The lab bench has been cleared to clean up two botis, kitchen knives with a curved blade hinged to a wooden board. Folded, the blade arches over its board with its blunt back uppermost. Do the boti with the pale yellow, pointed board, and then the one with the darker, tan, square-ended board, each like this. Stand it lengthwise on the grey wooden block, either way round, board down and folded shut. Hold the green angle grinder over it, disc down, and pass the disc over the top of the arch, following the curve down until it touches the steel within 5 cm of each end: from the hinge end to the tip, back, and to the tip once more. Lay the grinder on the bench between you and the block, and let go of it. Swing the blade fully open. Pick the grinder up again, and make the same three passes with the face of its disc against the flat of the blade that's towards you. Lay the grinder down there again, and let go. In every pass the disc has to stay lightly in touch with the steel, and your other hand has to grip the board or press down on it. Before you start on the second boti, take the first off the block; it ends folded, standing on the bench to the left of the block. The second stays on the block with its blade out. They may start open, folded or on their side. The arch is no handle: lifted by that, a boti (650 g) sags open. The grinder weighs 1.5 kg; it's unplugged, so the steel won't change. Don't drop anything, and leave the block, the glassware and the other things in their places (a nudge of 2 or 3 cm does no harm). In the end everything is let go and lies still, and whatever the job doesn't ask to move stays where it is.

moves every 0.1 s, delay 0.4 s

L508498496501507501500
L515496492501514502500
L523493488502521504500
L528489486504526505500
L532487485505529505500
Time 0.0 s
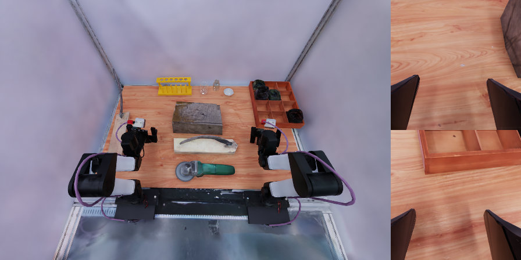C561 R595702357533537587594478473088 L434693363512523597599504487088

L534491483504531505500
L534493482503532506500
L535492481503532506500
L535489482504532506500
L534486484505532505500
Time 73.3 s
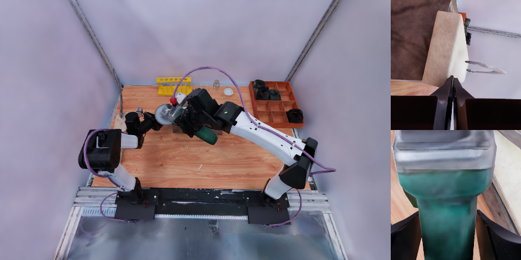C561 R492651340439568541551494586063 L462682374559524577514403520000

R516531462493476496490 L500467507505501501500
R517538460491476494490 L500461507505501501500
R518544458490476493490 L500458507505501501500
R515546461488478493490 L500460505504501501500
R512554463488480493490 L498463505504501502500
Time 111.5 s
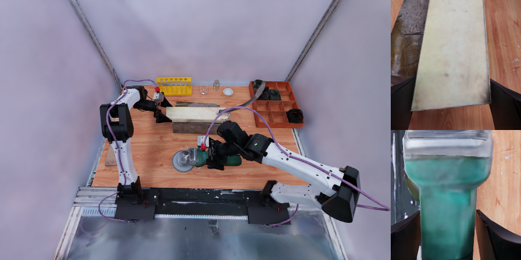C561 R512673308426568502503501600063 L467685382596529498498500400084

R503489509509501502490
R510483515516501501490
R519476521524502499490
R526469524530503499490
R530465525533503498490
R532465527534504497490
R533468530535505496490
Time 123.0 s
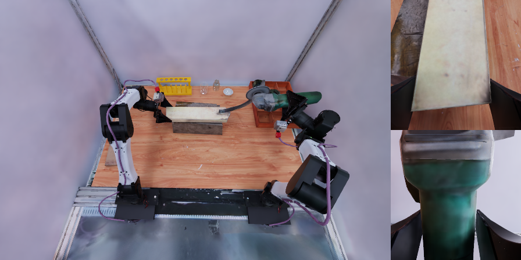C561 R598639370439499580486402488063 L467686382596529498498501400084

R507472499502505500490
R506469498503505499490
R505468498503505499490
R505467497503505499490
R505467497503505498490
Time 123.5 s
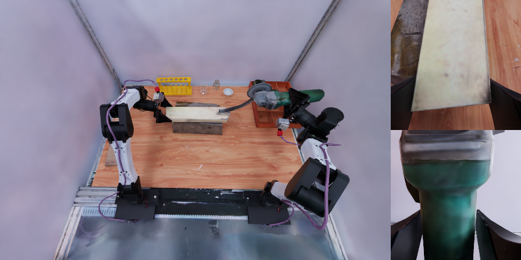C561 R598636370440499580487401490063 L467686382596529498498500400084

R505468497503505498490
R504470497502505499490
R504472497502505499490
R504472496501505499490
R504475496502505499490
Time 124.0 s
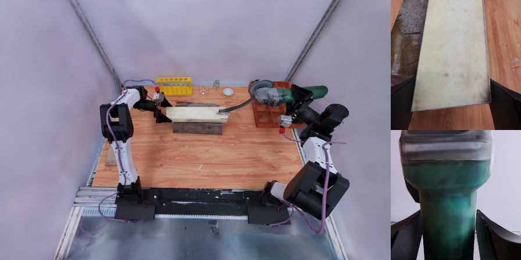C561 R599630370440499580487401489063 L467686382596529498498500400084

R504481498502505499490
R504488499503505499490
R505494500503505500490
R505497501503505500490
R505499501503505501490
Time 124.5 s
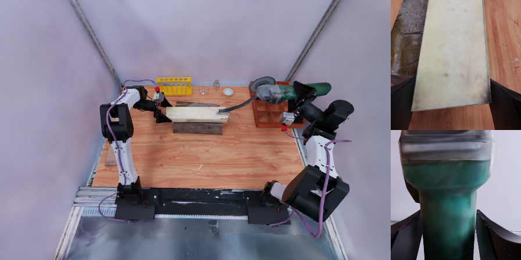C561 R599626369441500581487401491063 L467686382596529498498500400084

R505503502503505500490
R506509502503505501490
R506514502502506501490
R507517503502506501490
R507519504501506502490
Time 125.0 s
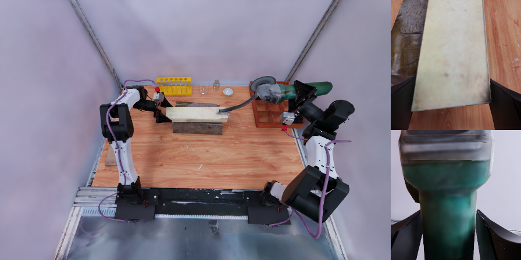C561 R599625369441499581486402488063 L467686382596529498498500400084

R507519504501505501490
R506518505502505501490
R506515504501505501490
R505515504501505501490
R504515504501505501490
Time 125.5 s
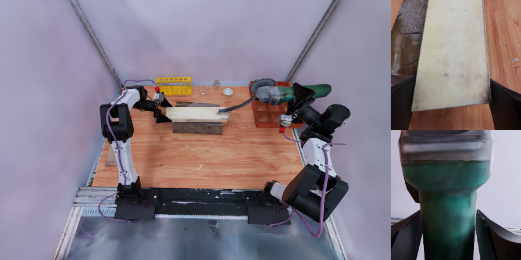C561 R599628369443497582484402486063 L467686382596529498498500400084

R503517504501505501490
R502519505501505501490
R502520505501506501490
R502519504501506501490
R503518504502506500490
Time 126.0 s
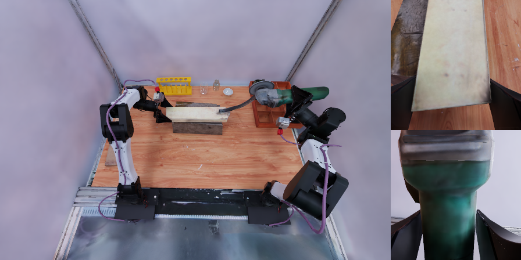C561 R599632369443497582483403484063 L467686382596529498498500400084

R504514504502506500490
R503513503502505499490
R501513503502506499490
R500514503503506499490
R498517503502506500490
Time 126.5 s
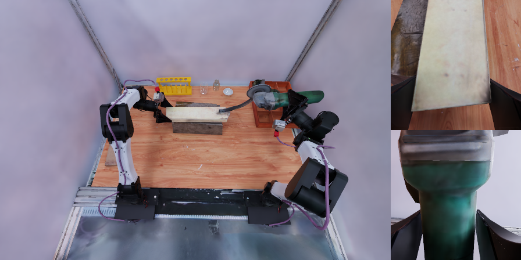C561 R598638370444497583483403485063 L467686382596529498498500400084

R499518503502506500490
R500517503502506500490
R500515502503506500490
R501510502503506499490
R498508501504505499490
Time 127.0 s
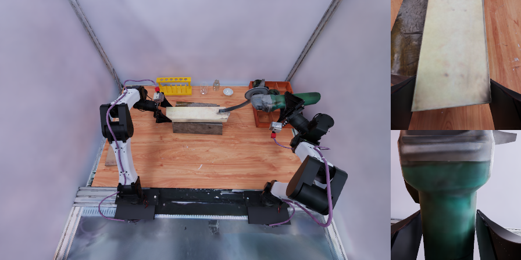C561 R597642370444496583482403484063 L467686382596529498498500400084

R497507501504505499490
R495508500505505499490
R493510500504505499490
R493510500504505499490
R493509500504506499490
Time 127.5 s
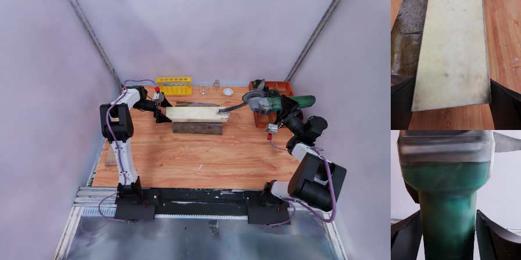C561 R595646370445497583482403484063 L467686382596529498498500400084

R494506499506506498490
R493503498506506498490
R492501498507505498490
R492498497507505498490
R491495497509505498490
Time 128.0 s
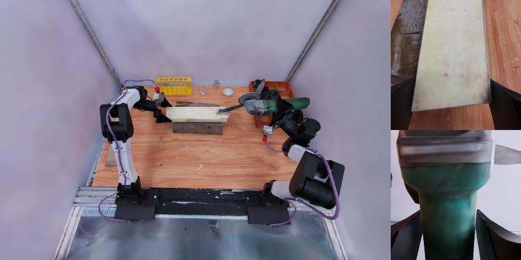C561 R591650371445496584482403484063 L467686382596529498498500400084

R490494496509505498490
R490494496509505498490
R489493496509505498490
R493492496509505498490
R494489494510506498490
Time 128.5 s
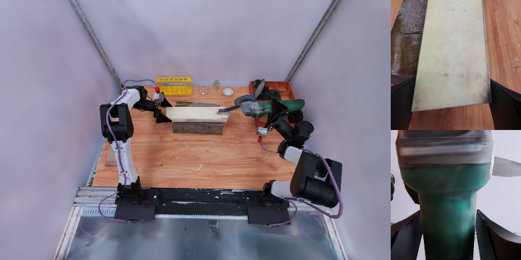C561 R587653371446496584482403484063 L467686382596529498498500400084

R495486492511507499490
R494484490512508499490
R492481489513508499490
R492477488514508499490
R493471487516508499490
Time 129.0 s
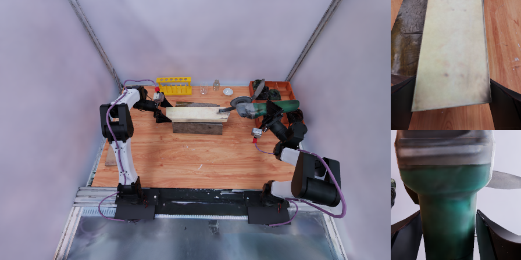C561 R583655371447496585481403483063 L467686382596529498498501400084

R493465485518508498490
R494462485519507498490
R495459483520508499490
R495459482520508500490
R495459480520509500490
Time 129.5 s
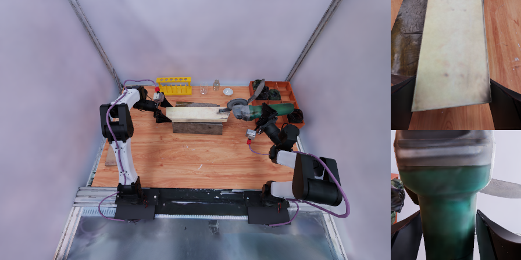C561 R579659370451498587482402487063 L467686382596529498498501400084

R495457479521509501490
R496456478522509501490
R496456478522509502490
R497455478522509502490
R498453479522509503490
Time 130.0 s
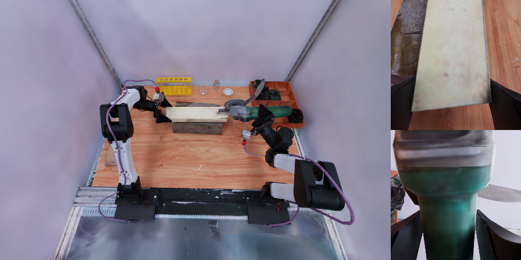C561 R575659368457497590480403487063 L467686382596529498498501400084

R499450478523509503490
R499450477523509504490
R499452477522509505490
R505455482521506505490
R511456487520503505490
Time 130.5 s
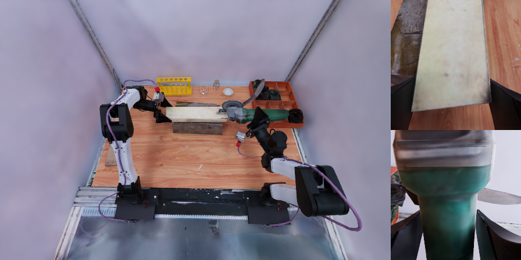C561 R572660365463496593479403487063 L467686382596529498498501400084

R516456491520500505490
R515456491520499505490
R511457492519498504490
R508458493518496503490
R507459495518496502490
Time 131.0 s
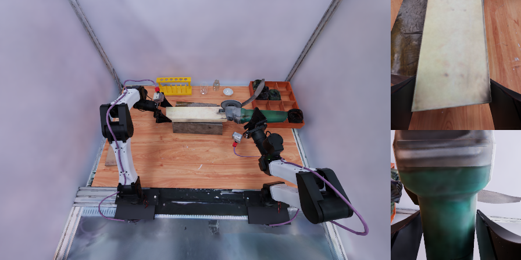C561 R570658363468494594478404486063 L467686382596529498498501400084

R507460496517495502490
R506461498516494502490
R505459499517494501490
R504457500517494501490
R503456502517493500490
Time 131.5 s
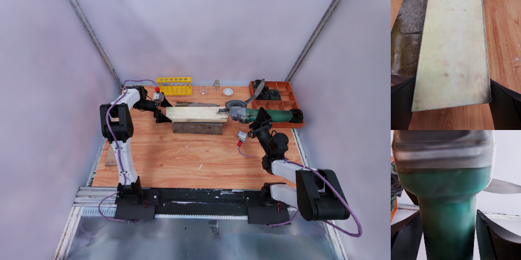C561 R576660364468495595478403488063 L467686382596529498498501400084

R501452502518493500490
R502450503518493500490
R503451504518493500490
R504454504516493499490
R505458505515493499490
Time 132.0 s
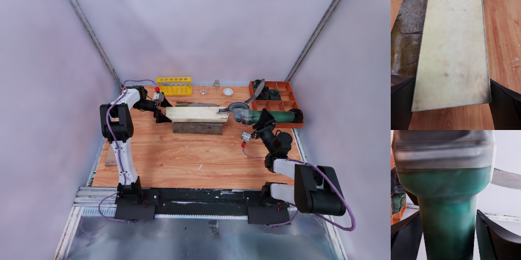C561 R580663365466499594480402492063 L467686382596529498498501400084

R505459504514493499490
R505461505513493499490
R505463505512492498490
R503465504512493498490
R504465503511494498490
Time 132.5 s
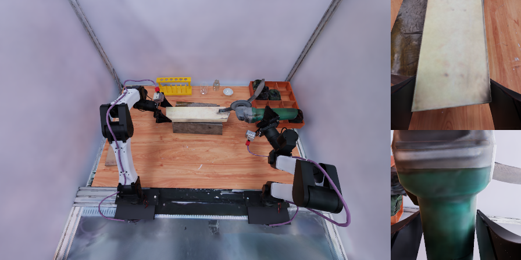C561 R584661367462498592481402490063 L467686382596529498498501400084

R504466502511495499490
R506466501510496499490
R508465502510496499490
R510466502509497499490
R510468502508497499490
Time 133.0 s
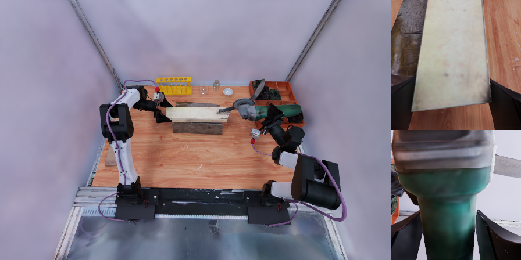C561 R587659369457497590482402489063 L467686382596529498498501400084

R509470502508497499490
R508470501507497499490
R507470501507498499490
R507469501507498499490
R507468500507499499490
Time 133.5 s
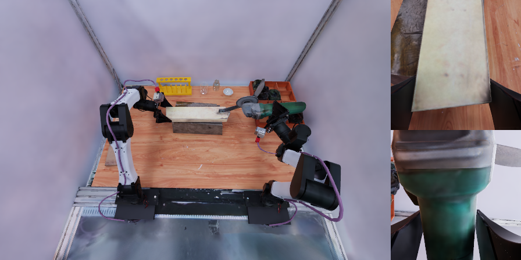C561 R591655370455496589483402487063 L467686382596529498498501400084

R508467499507499499490
R508465498507500499490
R508464498507500499490
R506464497508500498490
R504462496509500498490
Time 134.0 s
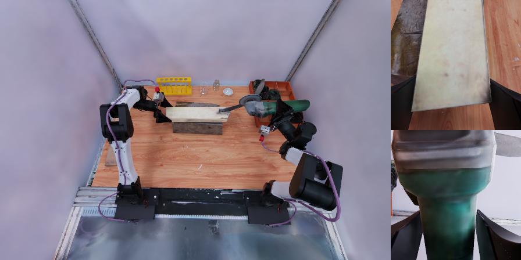C561 R594653370454496589484402487063 L467686382596529498498501400084

R503460496509500498490
R502459496509500498490
R503456496509500497490
R504455496509500497490
R504456495508500497490
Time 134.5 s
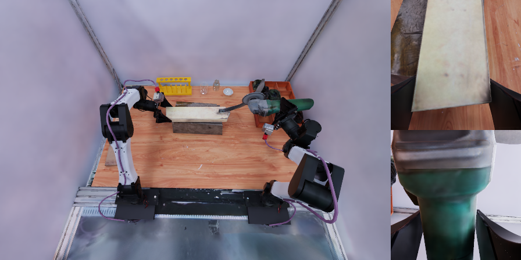C561 R597651371455497589485402489063 L467686382596529498498501400084

R504458495508500498490
R503462495508501498490
R502462496508501498490
R502462496507501498490
R503460496507502498490
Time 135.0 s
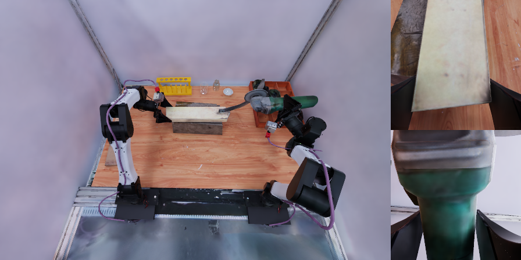C561 R599646370455496589485402488063 L467686382596529498498501400084

R504457495508502498490
R504455495509503498490
R505455495509503498490
R505455495509503498490
R506455495509504498490
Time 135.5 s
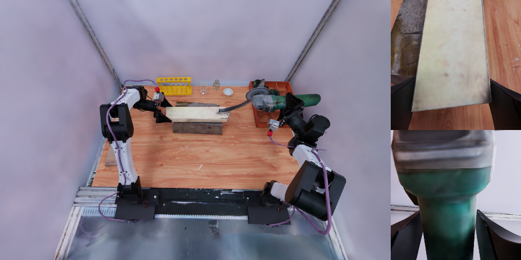C561 R599643370456497590486402490063 L467686382596529498498501400084

R505457495509504497490
R504456495509504497490
R503455495509504497490
R503454495509504497490
R503453494509504496490
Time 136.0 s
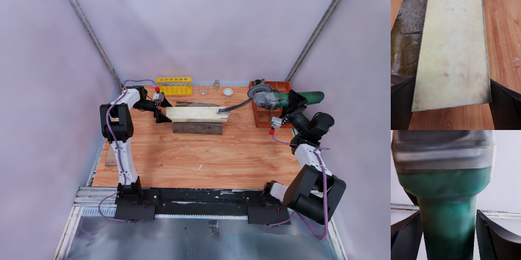C561 R600638370456497590486401490063 L467686382596529498498501400084

R503453494509504496490
R503452494509504496490
R503453494509504496490
R503453494509504496490
R502453494509504496490
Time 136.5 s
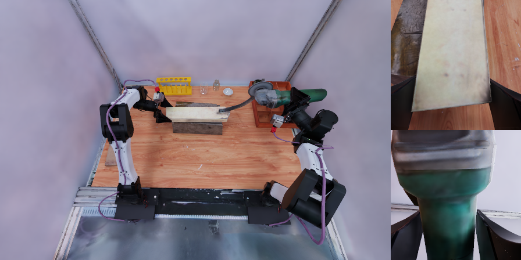C561 R600634370456497590487401490063 L467686382596529498498501400084

R502453493509504496490
R501451493509504496490
R501454493510504495490
R501459489510503495490
R501465486510503495490
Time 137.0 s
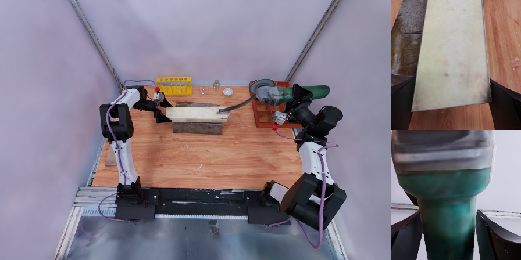C561 R600630370457498590487401492063 L467686382596529498498501400084

R501470483509502496490
R500473481508501496490
R498477480507500496490
R495483480506499497490
R494489481504498498490
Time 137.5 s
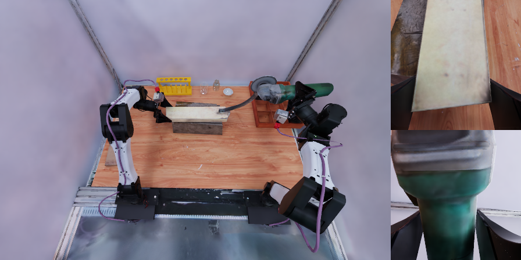C561 R601626369458498591487401491063 L467686382596529498498501400084

R495494483503498499490
R496500485
R498504487500499501490
R499505488
R500505488
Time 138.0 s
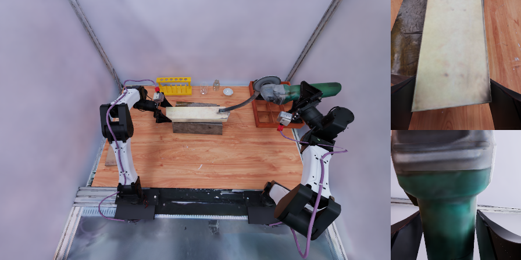C561 R601620363458495591483402486063 L467686382596529498498501400084

R500503490
R500503493
R500503496
R501504497
R502504498
